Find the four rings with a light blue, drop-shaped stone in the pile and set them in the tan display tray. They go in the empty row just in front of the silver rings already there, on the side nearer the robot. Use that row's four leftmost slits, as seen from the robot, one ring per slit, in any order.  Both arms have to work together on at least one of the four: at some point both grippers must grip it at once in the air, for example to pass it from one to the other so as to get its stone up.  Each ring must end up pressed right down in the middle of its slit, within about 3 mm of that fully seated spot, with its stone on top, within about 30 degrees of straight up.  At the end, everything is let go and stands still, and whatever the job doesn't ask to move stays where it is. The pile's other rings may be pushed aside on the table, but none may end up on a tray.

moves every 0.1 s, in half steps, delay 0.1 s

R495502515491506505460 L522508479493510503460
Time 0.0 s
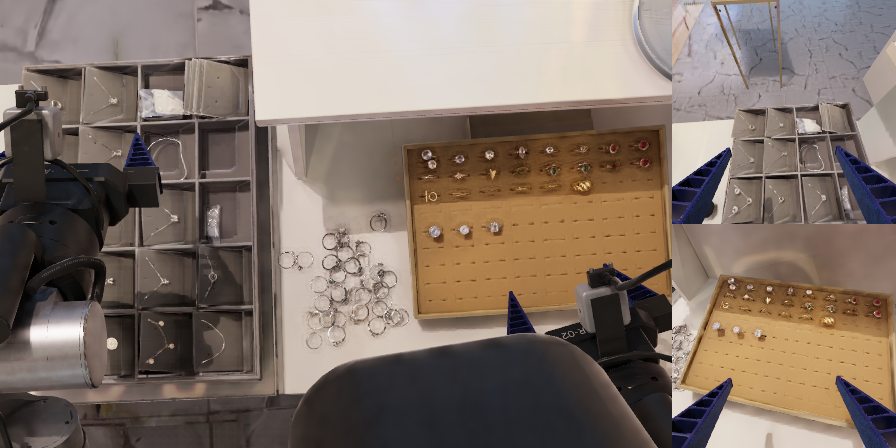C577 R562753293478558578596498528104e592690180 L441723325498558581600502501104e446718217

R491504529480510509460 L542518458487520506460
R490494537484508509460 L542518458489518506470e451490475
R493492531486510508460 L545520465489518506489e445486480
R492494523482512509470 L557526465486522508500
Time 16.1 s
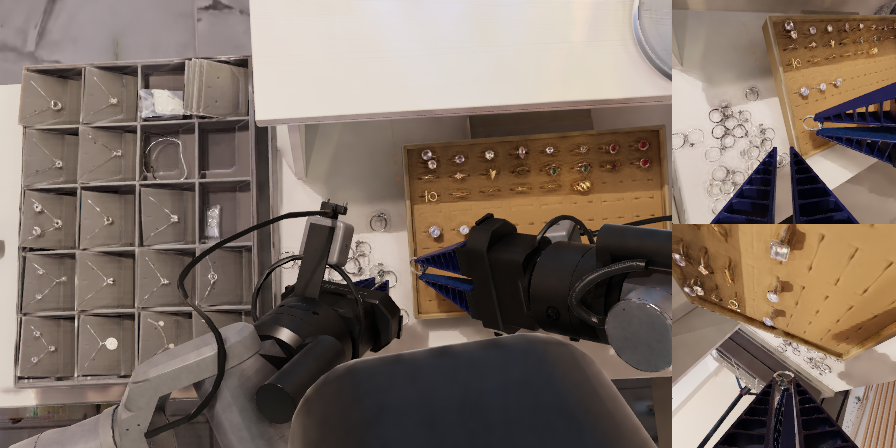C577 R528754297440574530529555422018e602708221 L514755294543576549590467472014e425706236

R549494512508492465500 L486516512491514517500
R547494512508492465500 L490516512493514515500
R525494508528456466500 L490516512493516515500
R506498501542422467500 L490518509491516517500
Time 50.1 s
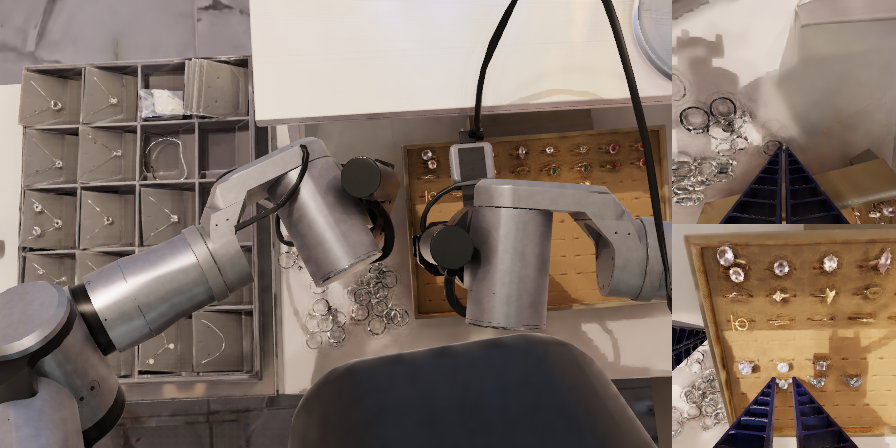C577 R539765305499596528600499507018e602687278 L516772315519596522534473590005e445693266

R500504500 L500490500
L500494502
hold
hold
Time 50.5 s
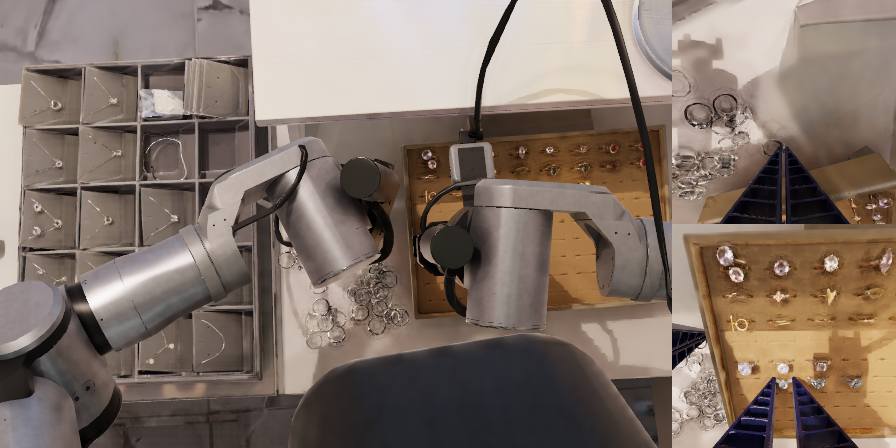C577 R539765305499596528600499507018e602687278 L516771315519596522534472590005e444693266

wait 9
R500502500500500500514 L500492498507506497500
R500500500500500500510 L499486496515512494500
R505492497498502500506 L498486487519514495500
R505484495 L501488482519516495500
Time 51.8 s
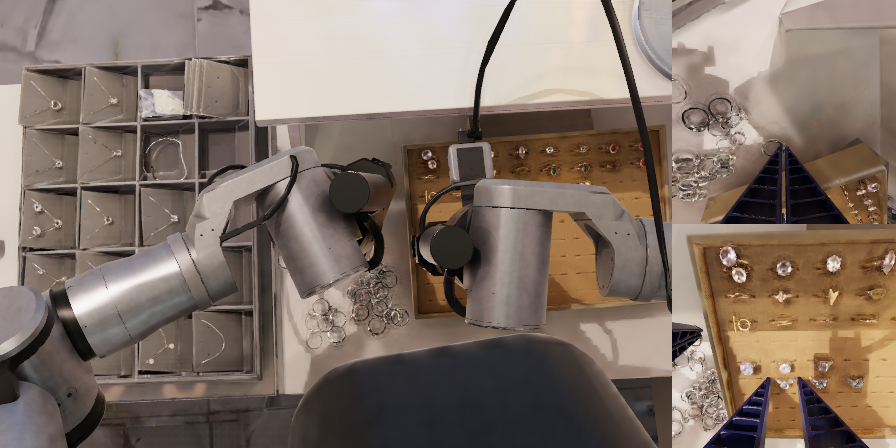C577 R540765304499596527600499507028e602687278 L515768315523593530539463585005e439693264

R499472494 L503486482517516493500
R497466491 L501488482517516493500
R495468491496510511500 L501488482517516493500
R493472493490520521500 L501490480517516495500
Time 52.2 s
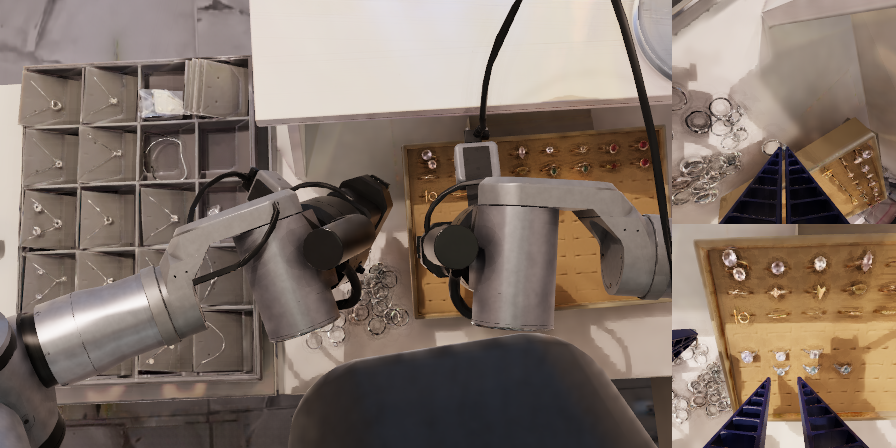C577 R539759303497597526600502504028e604685278 L515765312531587539546450574005e432694259

R493476493486526522500 L501490480519516495500
R489476492486526524500 L504490478519516493500
R485478491486526524500 L502490476517516493500
R486480489486526524500 L502490478517516495500
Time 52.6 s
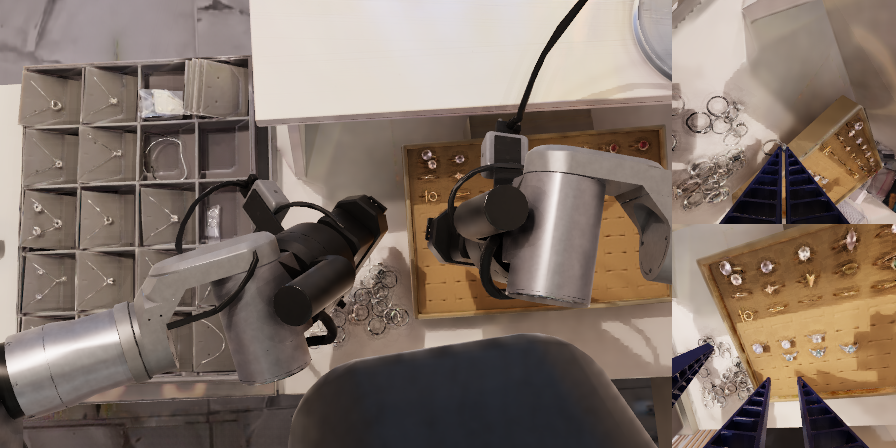C577 R538755301486597518598516487028e609683275 L515762310538580546551440562005e426695254

R483480491486526524500 L502492478517516495500
R485480491486526522500 L502492478517516493500
R483482491488526522500 L502492478517514493500
R481484491486526524500 L502492478517514495500
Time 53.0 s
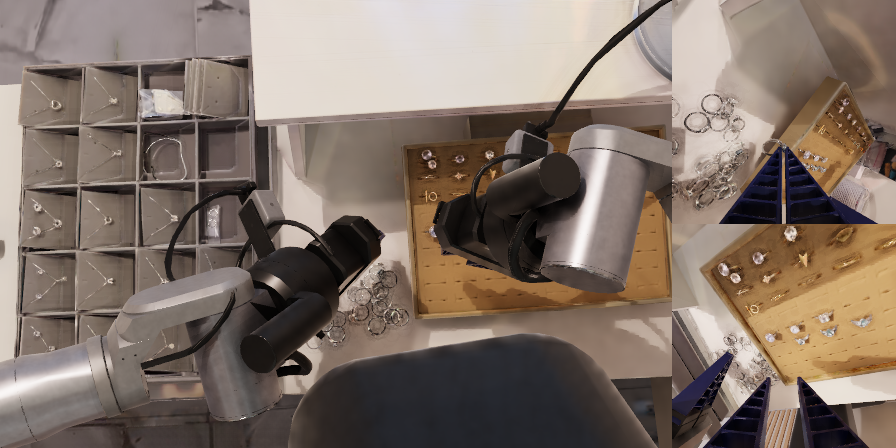C577 R535752299473596512589529466028e614683270 L515759307547571552555430546005e420695248

R480486488486526524500 L502494476517516495500
R481486493486528522500 L502492478517516495500
R477490490486526524500 L502494476517514495500
R477490492486526524500 L504492476517516493500
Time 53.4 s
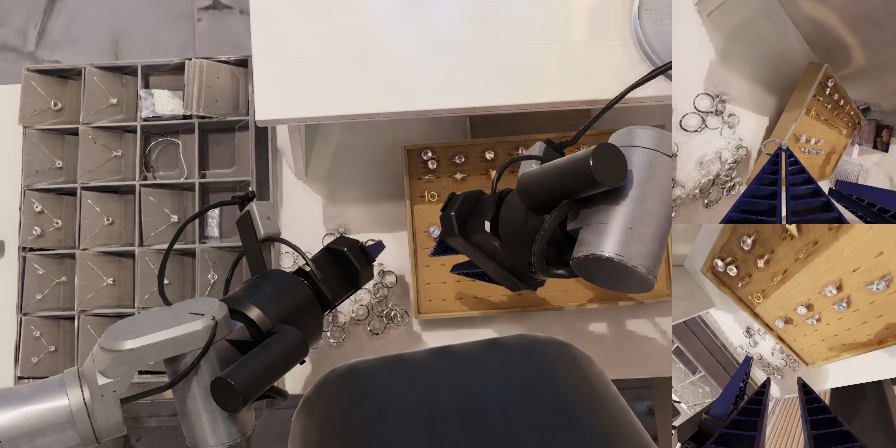C577 R529749297457590509573540445028e618684263 L515757303556561557556422528005e415695241

R479496492484526522500 L502494476515516492500
R476498496486526522500 L499494480517514495500
R474504496486526524500 L501496480517514495500
R474508496484526524500 L501496480517514495500
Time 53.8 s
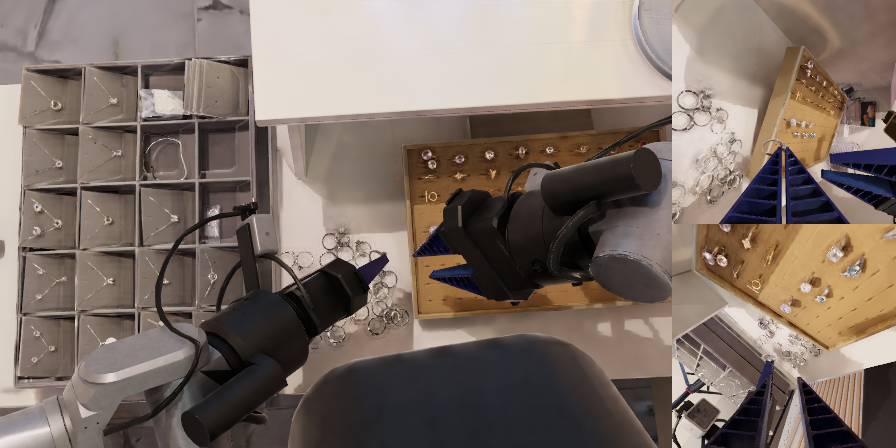C577 R524748296444583509554544429028e620687256 L517754299565550557555417510005e412696235

R480512499484526524500 L505498485517514495500
R482512499486524520500 L506502489515512494500
R490510500492516513500 L505504495511508498500
R490506500497508508500 L503504496
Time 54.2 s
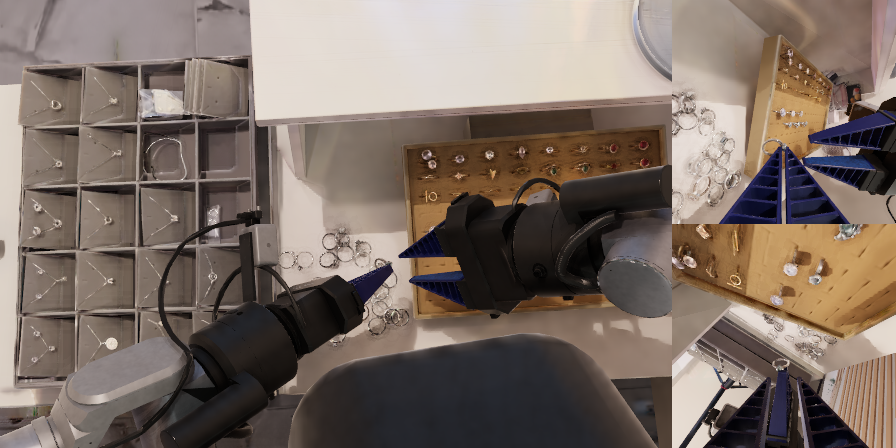C577 R521750296436576511538544418028e620691250 L517754297571542556553415497005e412697230

R491508503
R490508500
R490508500
R489506502
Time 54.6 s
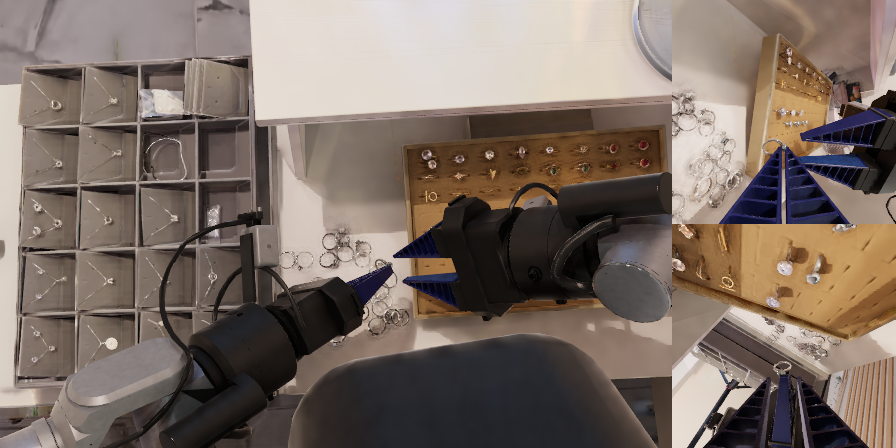C577 R520752296435575512535544417028e619693249 L518754297572542556553415496005e412698230

R492506501
R494502501
R496500499
hold
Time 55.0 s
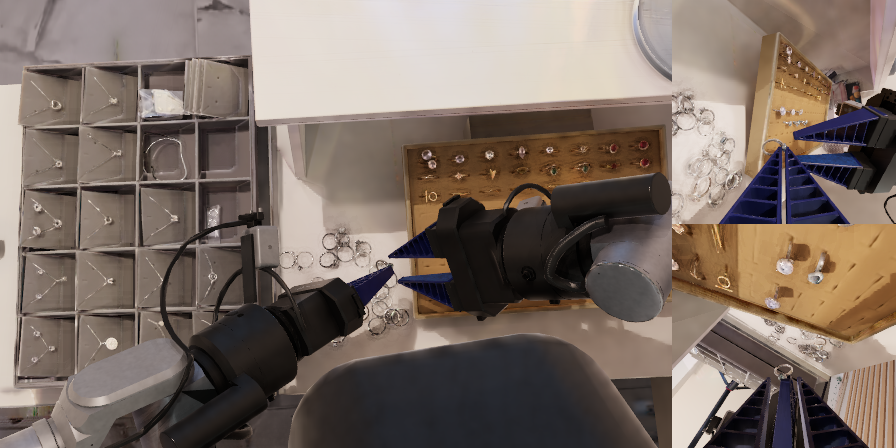C577 R519753296435575512534544417028e618694250 L518754297572542556553415496005e412698230

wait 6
R494502501493488491500
R492506501491480484500
R492500509496486489500
R495504503492486488500
R494506501488482486500
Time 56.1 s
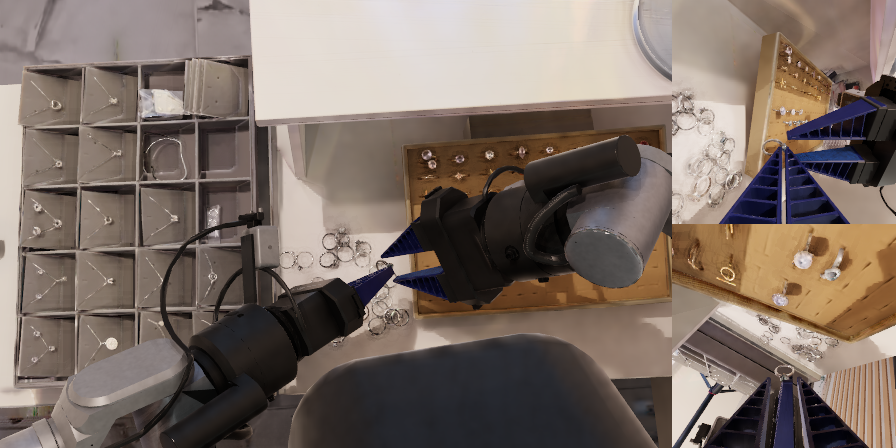C577 R517754296441581499548534419028e613693259 L518754296572542556553415496005e412698230

R493504505494486489500
R495506503499494496500
R496508499
R498506500500500500494
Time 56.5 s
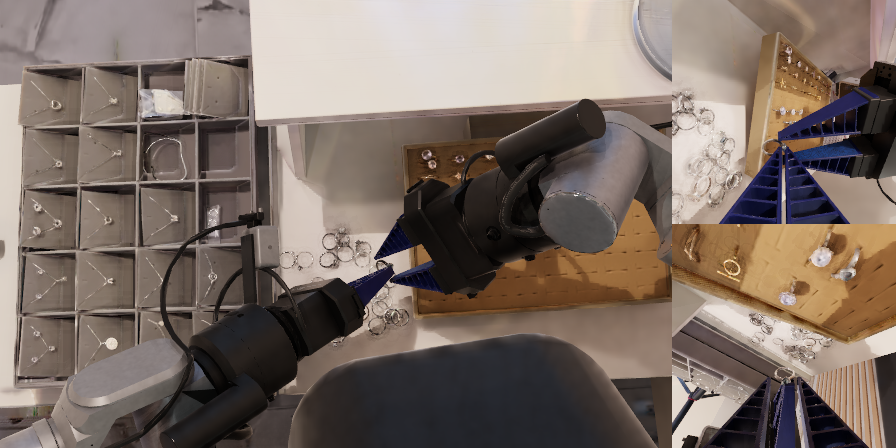C577 R516755296445583494555530422028e609693265 L518754296572542556553415496005e412698230

R500502500500500500494
R502500502500500500487
R502500502498500500487
R502500502500500500490
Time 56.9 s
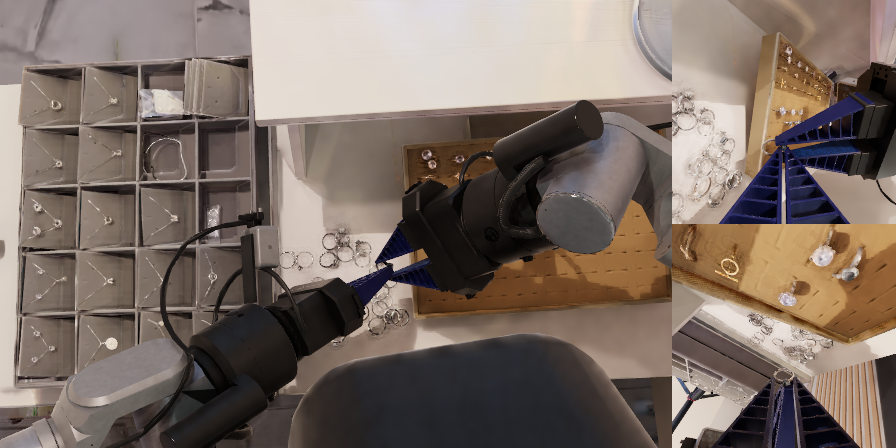C577 R516755296445583493555530422019e609693265 L518754297572542556553415496005e412698230

R502500502500500498490
R500500502500500498494
R500500502500500500494
R500500500500500500494
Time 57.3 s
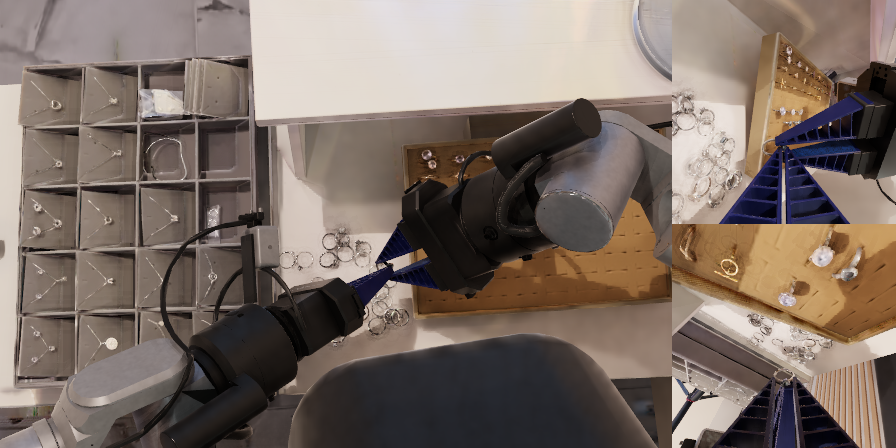C577 R516756296446584493555529422019e609693266 L518754297572542556553415496005e412698230

R500500500500502500504
hold
hold
hold
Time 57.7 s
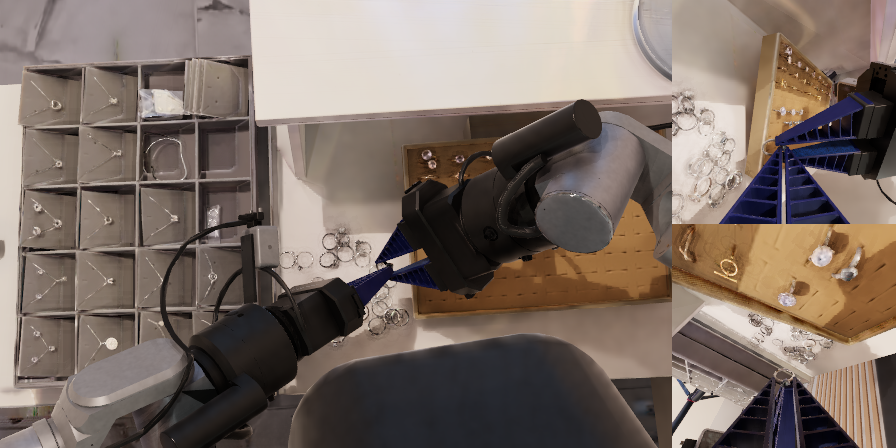C577 R516756296446584493555529422019e609693265 L518754297572542556553415496005e412698230

hold
L500500500500500500514
L500500500500500500509
hold
hold
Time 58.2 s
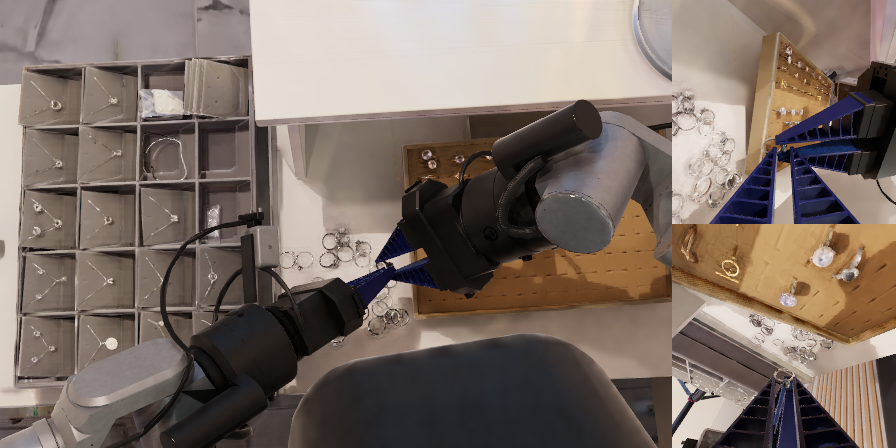C577 R516755296445584494554530421019e609693265 L518754297572542556553415496015e412698229

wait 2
L491494492
L482490485
R508494501508488491500 L468474486
R514486502515478484500 L462460487
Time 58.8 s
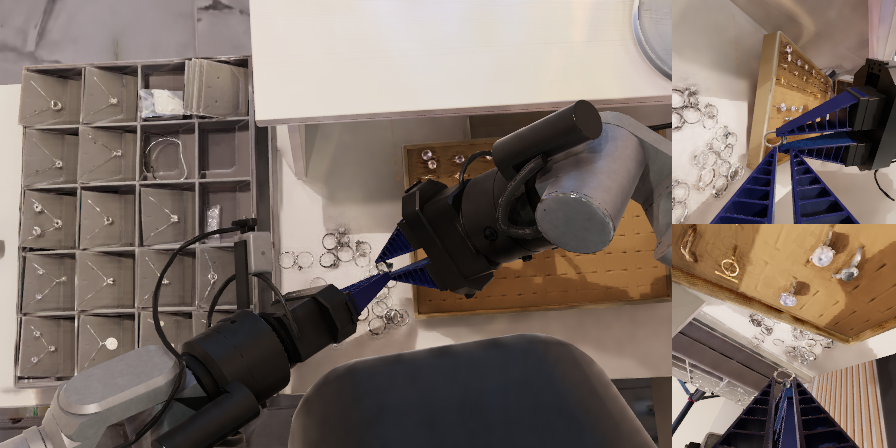C577 R516756296447584494556529422019e608693266 L515752294572542556553415496015e410696228

R511480506519472483500 L457454489
R513482504519472483500 L460456487
R515484505519474481500 L457454489
R515486505519474481500 L458454487
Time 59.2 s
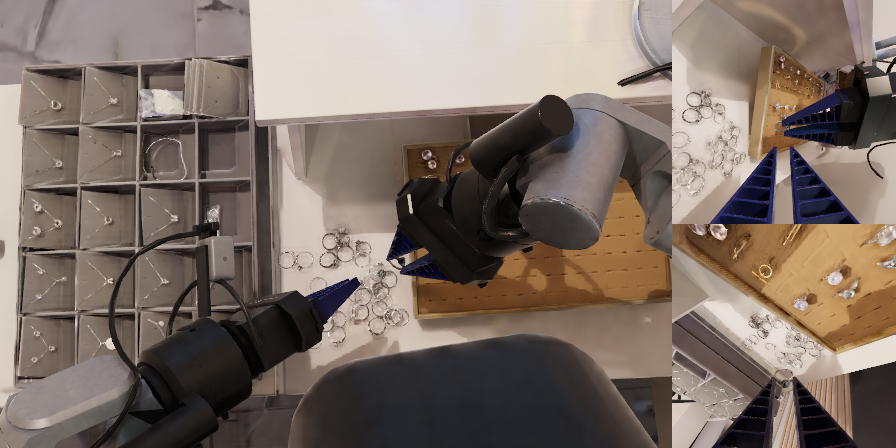C577 R519752297459591496572530438019e607689272 L507744292572542556553415496015e402687224

R515488505517472481500 L458454487
R519490505517472481500 L460456487
R519494507519472483500 L477474494
R519500507519472483500 L492490499
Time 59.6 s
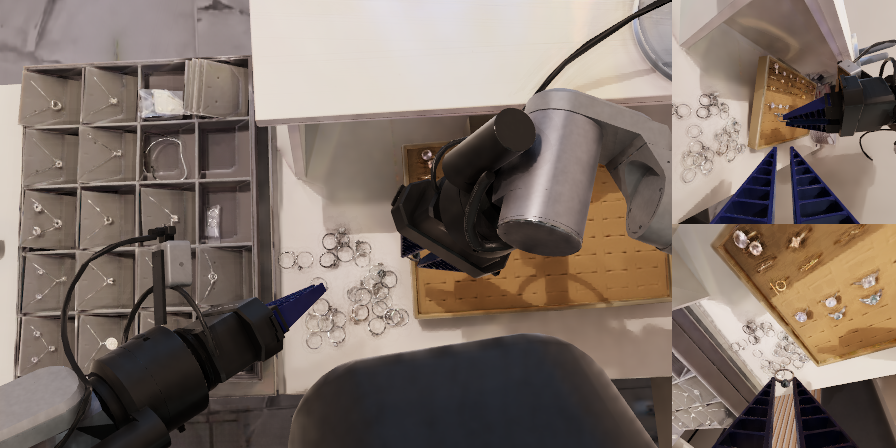C577 R524750299474596503588525460019e604685278 L498735289572542556553415495015e396677220

R519506507517474481500
R517510505517474481500
R511514504517472483500
R510518504517472483500
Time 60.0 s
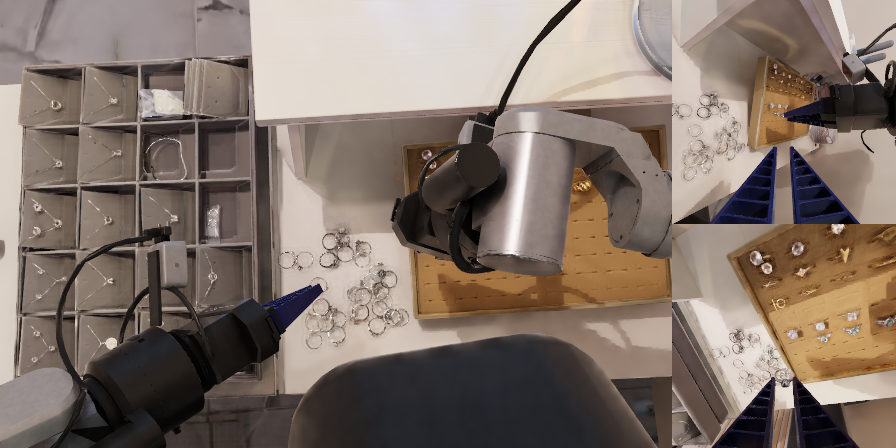C577 R528752301486598512597516480019e601683281 L498735289572542556553415496015e396676219

R510518504517474481500
R508518501517472481500
R504518503517472483500
R502518502515476484500
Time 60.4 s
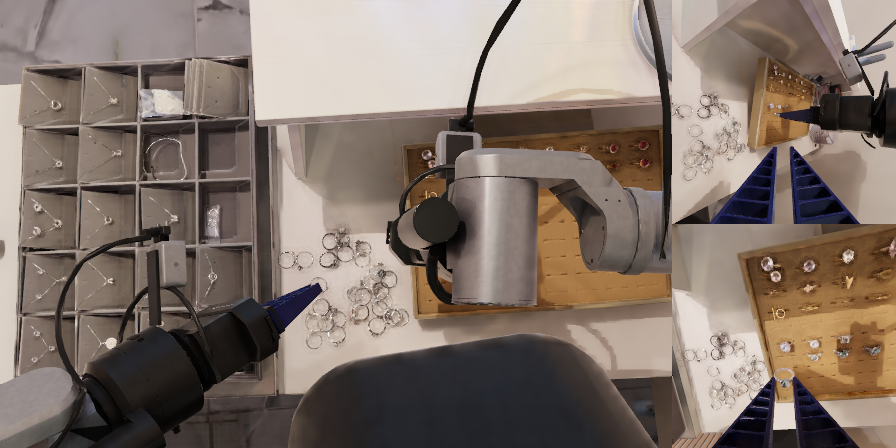C577 R530756302495597522600506497019e597684283 L498735289572542556553415496015e396676219

R500514500510484490500
R498510500505492495500
R498510502e494488511
R499512504e496486511
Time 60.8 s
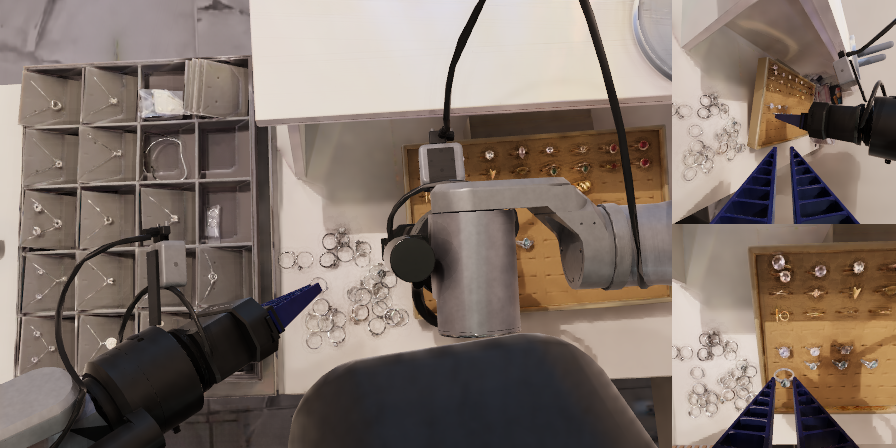C577 R530758302498596528600500507019e594684284 L498735289572542556553415496015e396676219

R503512507
R501512504
R499508504
R498504500
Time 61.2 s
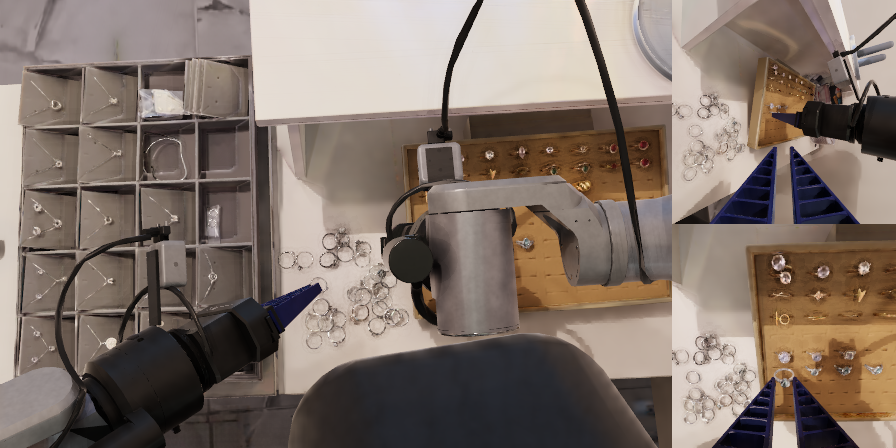C577 R531760303499596528600499507019e594683285 L498735289572542556553415496015e396676219

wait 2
R498504500
R498508500
R498510498
R499512496
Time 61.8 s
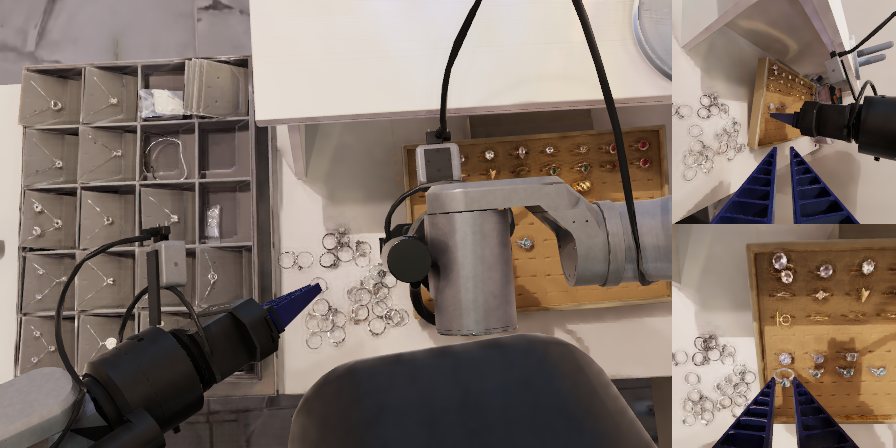C577 R530761303499596528600499507019e594683285 L498735289572542556553415496015e396676219

R499510496
R500508500
R499506504
R499504504
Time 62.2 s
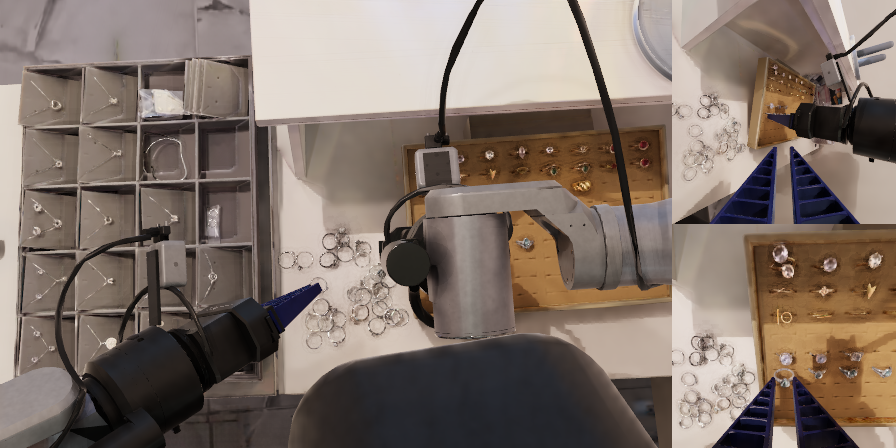C577 R530763303499596528600499507019e594684285 L498735289572542556553415496015e396676219

hold
hold
hold
R500506502
R500510502
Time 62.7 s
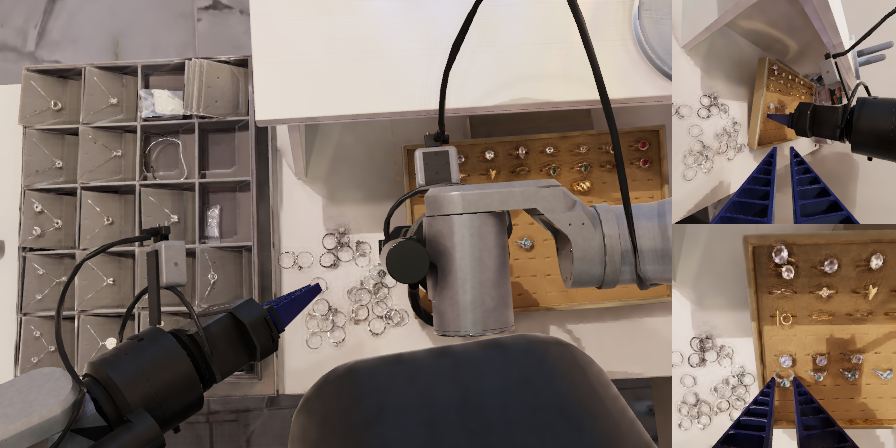C577 R530763303499596528600499507019e594684285 L498735289572542556553415496015e396676219

R500508502
R500508502
R502510502
R502506502
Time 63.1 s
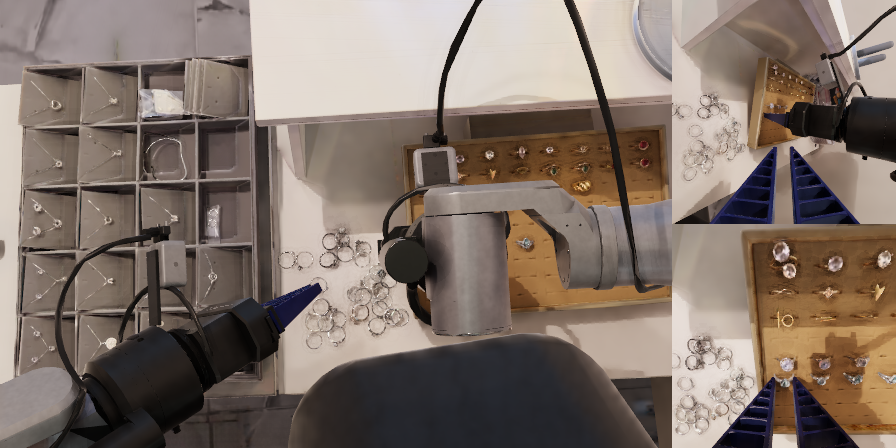C577 R530765304499596528600499507019e593685284 L498735289572542556553415496015e396676219

hold
hold
hold
R500500500500500500514
R498500500500500500509
